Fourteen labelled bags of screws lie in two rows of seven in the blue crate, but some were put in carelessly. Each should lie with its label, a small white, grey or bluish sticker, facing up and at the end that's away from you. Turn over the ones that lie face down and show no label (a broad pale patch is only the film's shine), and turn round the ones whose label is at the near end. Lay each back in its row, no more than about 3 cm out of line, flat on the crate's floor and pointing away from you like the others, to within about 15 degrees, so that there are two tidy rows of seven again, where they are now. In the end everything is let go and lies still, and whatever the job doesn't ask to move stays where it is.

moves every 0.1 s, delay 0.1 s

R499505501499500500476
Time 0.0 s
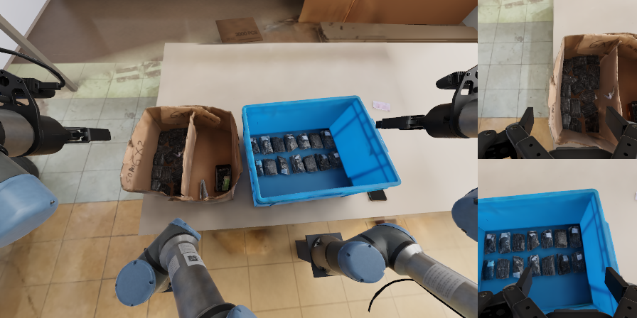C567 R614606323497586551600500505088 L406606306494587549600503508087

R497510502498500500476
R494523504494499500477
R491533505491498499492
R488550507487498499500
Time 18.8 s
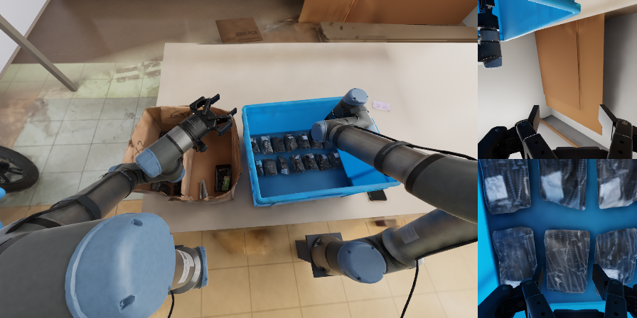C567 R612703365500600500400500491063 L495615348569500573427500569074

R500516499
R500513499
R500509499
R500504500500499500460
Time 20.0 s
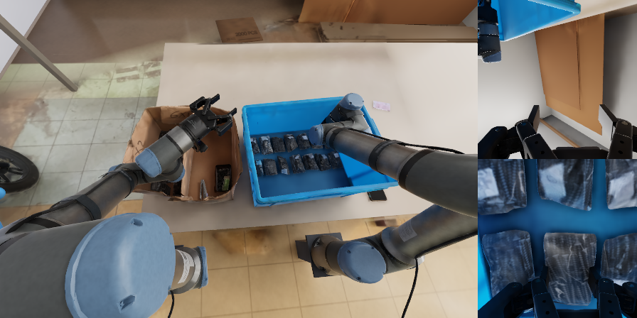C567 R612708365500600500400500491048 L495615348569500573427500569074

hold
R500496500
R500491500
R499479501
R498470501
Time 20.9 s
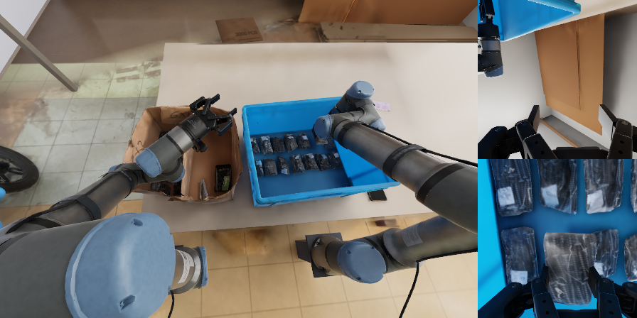C567 R608687363500600499401500487048 L495615348569500573427500569074

R467430484501469500490
R462430481501462500490
R459430480500455500490
R459429479500453500490
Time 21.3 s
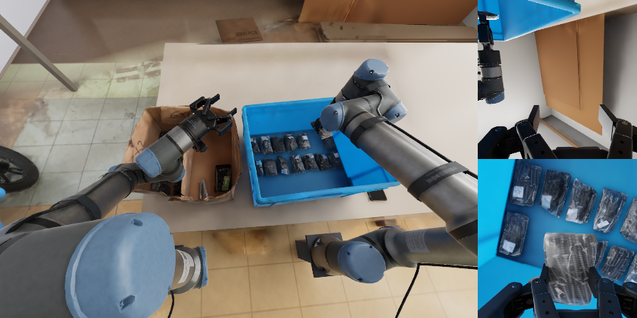C567 R595662356500600500416500445048 L495615348569500573427500569074

R459429479500451500490 L511500496500502500500
R459429479501452501490 L521500493500504500500
R460434479501452501490 L546501485500508500500
R459439479500452501490 L562502480500511500500
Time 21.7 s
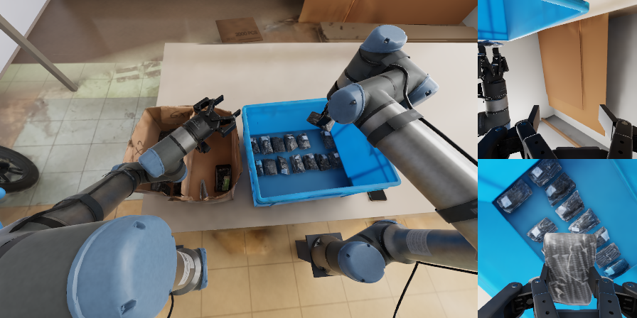C567 R580636348500600500464500407048 L502615346572500570430500572074

R461451480500451500490 L576502475500513500500
R462459481500452500490 L576502475500513500500
R469473484501457500490 L576502475500513500500
R474481487501463500490 L575502475500513500500
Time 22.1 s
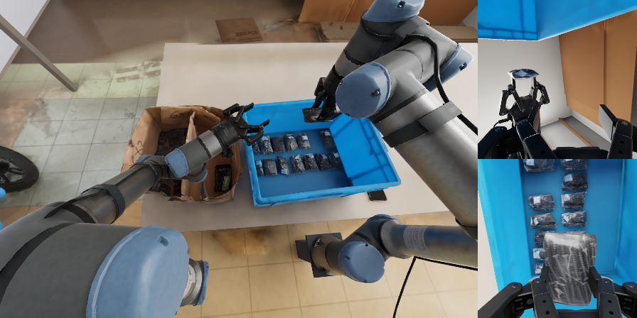C567 R567620341500600500523499403048 L529616336582500557443500582074

R484492492500474500490 L559501480500510500500
R489496495500483500490 L543501485500507500500
R495499498500493500490 L519500493500504500500
R497500499500497500490 L509500497
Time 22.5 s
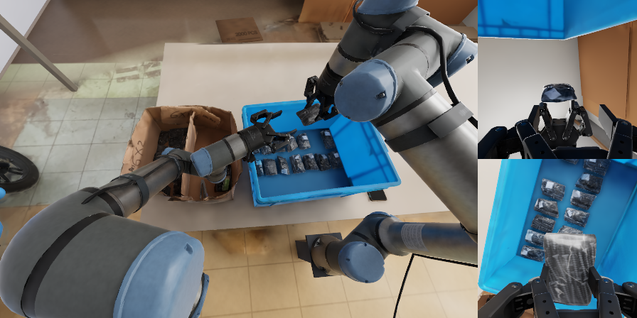C567 R562618339500600500547500412048 L547617330588500548452500588074

hold
hold
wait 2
L506500502
L512499505
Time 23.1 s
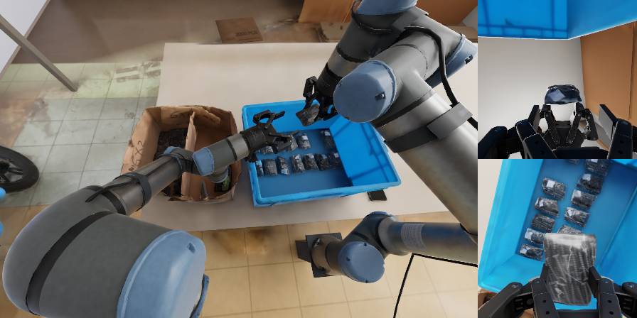C567 R562618339500600500547499412048 L547617331588500547453500588074

L524499510
L531498513
L529499512
L521499509
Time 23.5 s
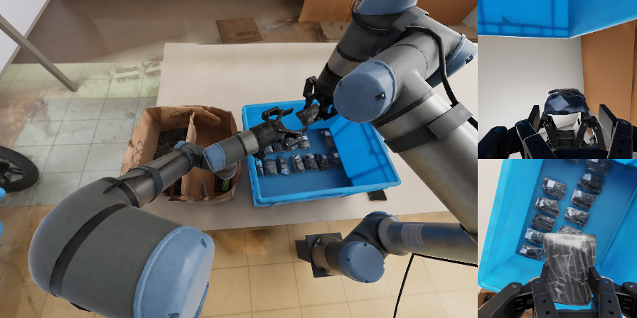C567 R562618339500600500548500412048 L557616335588500547453500588074

L509500504500500500460
L503500500500500500460
L499500499500500500460
L499500499500500500460
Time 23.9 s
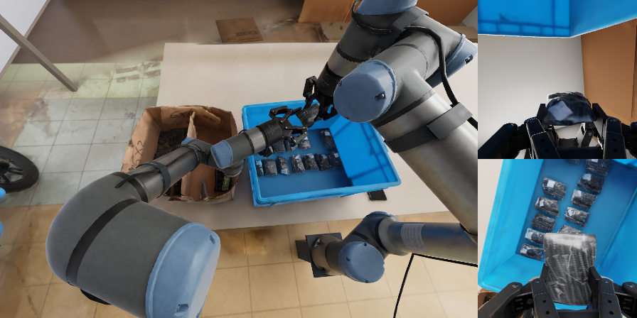C567 R562618339500600500548500412048 L559616336588500547453500588050

L500499500500500500460
L500499500500500500460
R500500500500500500525 L500499500500500500460
R500499500500500500525
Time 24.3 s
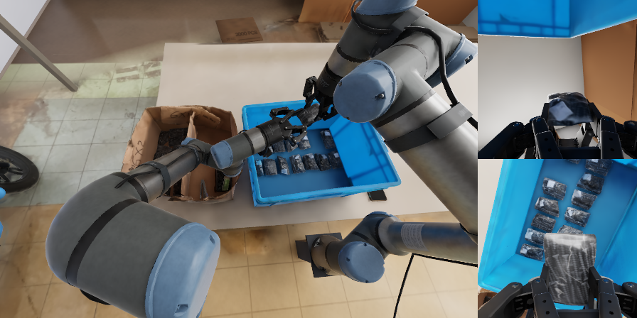C567 R562618339500600500548500412048 L559616336588500547453500588050

R500493500500500500525
R500488500500500500519
R500477500500500500506
R500469500
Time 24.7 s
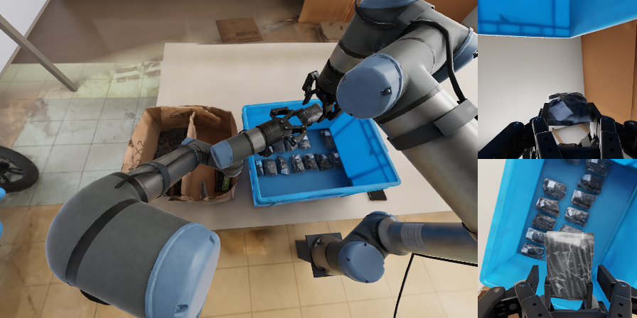C567 R562614339500600500548500412073 L559616336588500547453500588050

R500471500 L500500499509500505490
R500479500 L500500500517500509490
R501491499 L500500500534500518490
R501496500 L500501500544500524490
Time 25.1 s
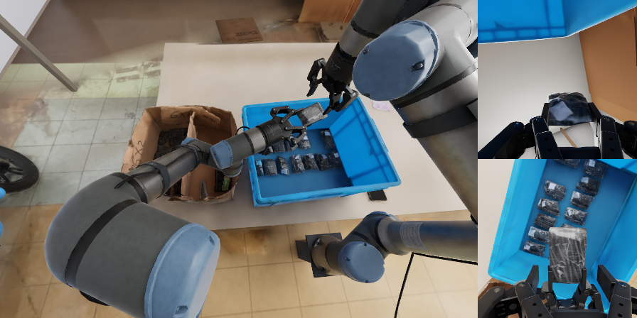C567 R562605339500600500548500412073 L559616335588500547454478586050

L500502500554499530490
L500502501557499531490
L500501500558500532490
L500501499558500532490
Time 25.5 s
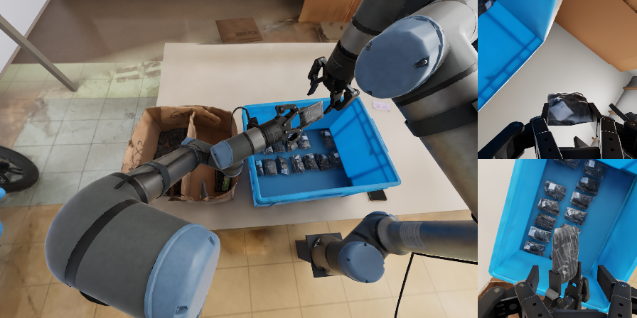C567 R562605339500600500548500412073 L559616335588500548476414544050

L500502500558500533490
L499500500559500532490
L500501500558500532490
L499500500558500532490
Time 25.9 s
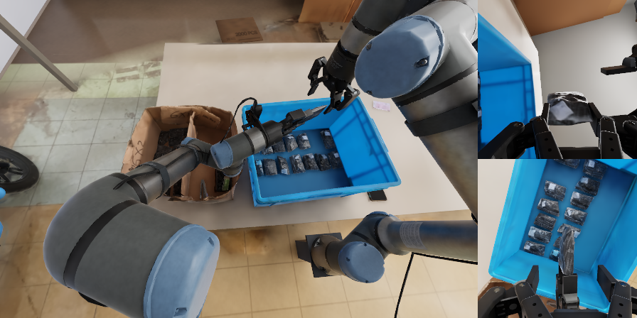C567 R562605339500600500548500412073 L559616335588500548515405472050

L500501501559500532490
L500501500559500532490
L500501500554500529490
L500502501548499527490
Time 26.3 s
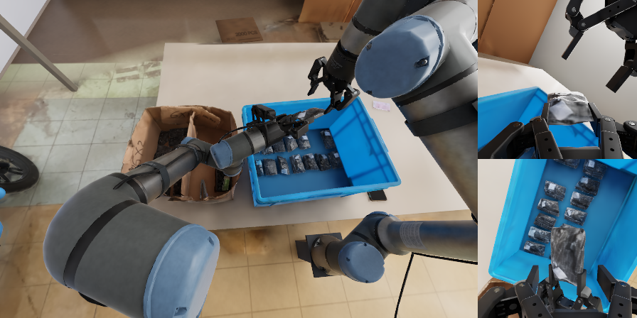C567 R562605339500600500548500412073 L559616335588499548544462419050

L500502500533500519490
L501502500523500513490
L500501499509500505490
L500501500504500502490
